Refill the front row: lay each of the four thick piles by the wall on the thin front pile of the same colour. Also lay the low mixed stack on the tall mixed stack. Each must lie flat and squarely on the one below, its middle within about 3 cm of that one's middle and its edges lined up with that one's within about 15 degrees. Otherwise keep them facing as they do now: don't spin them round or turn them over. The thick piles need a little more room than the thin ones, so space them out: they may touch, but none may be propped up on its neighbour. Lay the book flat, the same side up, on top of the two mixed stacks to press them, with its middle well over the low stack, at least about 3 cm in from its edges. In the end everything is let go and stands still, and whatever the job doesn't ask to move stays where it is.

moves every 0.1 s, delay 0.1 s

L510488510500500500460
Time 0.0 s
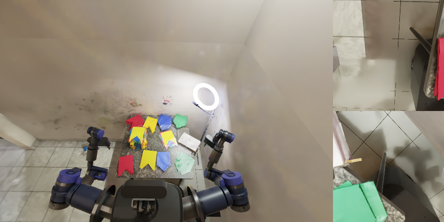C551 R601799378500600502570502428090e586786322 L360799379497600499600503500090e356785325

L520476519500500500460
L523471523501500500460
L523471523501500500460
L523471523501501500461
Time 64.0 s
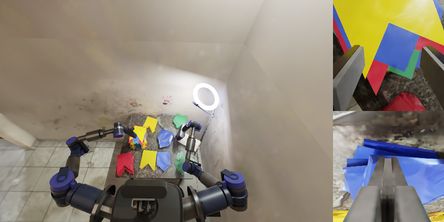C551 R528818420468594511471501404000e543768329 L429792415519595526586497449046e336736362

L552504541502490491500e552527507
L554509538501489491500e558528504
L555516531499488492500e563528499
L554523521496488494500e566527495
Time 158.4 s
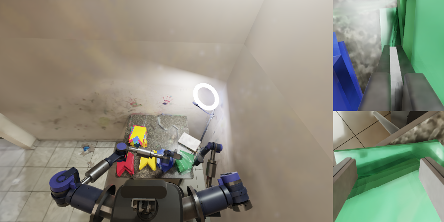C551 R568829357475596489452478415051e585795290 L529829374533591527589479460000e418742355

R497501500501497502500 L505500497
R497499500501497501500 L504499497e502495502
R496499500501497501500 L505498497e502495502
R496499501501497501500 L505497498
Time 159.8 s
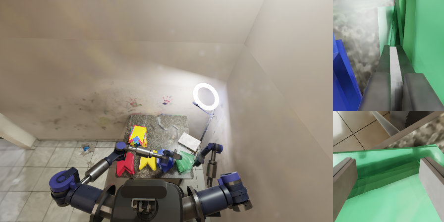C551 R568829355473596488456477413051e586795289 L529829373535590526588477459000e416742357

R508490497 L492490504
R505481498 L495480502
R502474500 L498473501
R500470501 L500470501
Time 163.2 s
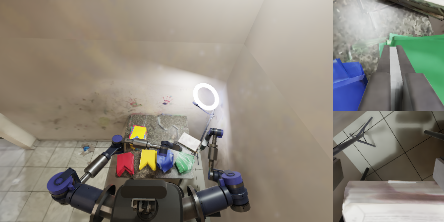C551 R597829397501600500444501417075e593787319 L529805383537589525588475459000e412730364

R499512500
R496510501
R493510503
R495506502
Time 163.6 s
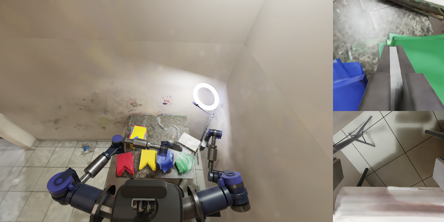C551 R595835398500600500445500417075e592788318 L529805383537589525588475459000e412730364

R493503503
R489503506
R490502506
R490500505
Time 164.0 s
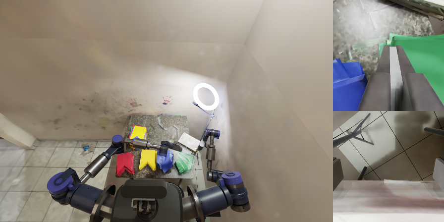C551 R592836399500600500445500417075e590788318 L529805383537589525588475459000e412730364

R488500506
R489500506
R490500505
R488500506
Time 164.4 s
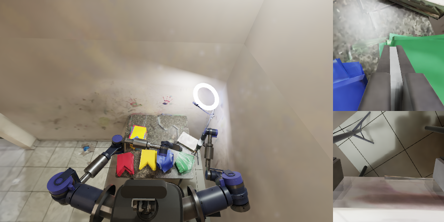C551 R589836402501600500444500417075e587787320 L529805383537589525588475459000e412730364

R489500506
R489500506
R488500506
R489499505
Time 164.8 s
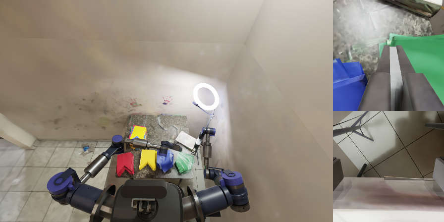C551 R583836404501600500444500417075e584786323 L529805383537589525588475459000e412730364

R489499506
R488500507
R489500505
R489500505
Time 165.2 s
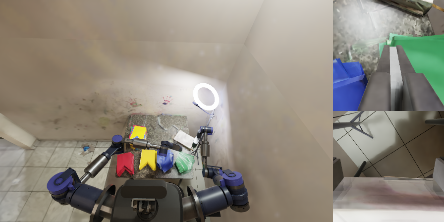C551 R579836407501600500444500417075e582785324 L529805383537589525588475459000e412730364

R488500506
R490499506
R489499506
R488500506
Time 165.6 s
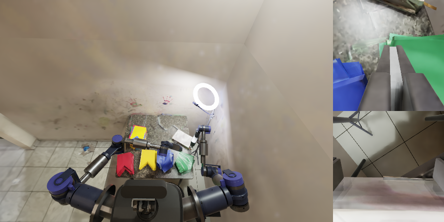C551 R574836409501600500444500417075e579783327 L529805383537589525588475459000e412730364

R489500505
R489500506
R488500507
R489499506
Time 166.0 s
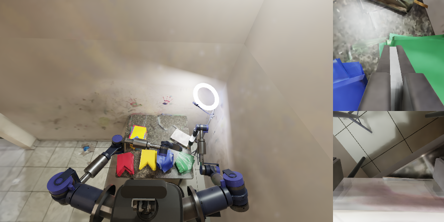C551 R570836412501600500444500417075e576782329 L529805383537589525588475459000e412730364

R489499505
R488499506
R491499505
R500488500
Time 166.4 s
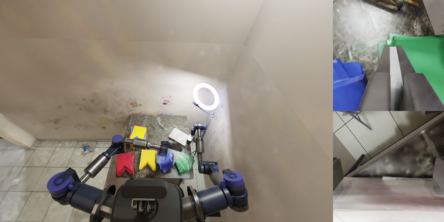C551 R566836414501600500444500417075e574780331 L529805383537589525588475459000e412730364

R507478496
R507475497
R506474497
R505473498
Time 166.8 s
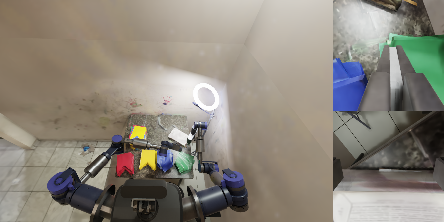C551 R566828412500600499444499417075e574779332 L529805383537589525588475459000e412730364

R505473498
R502484499
R500496500
hold
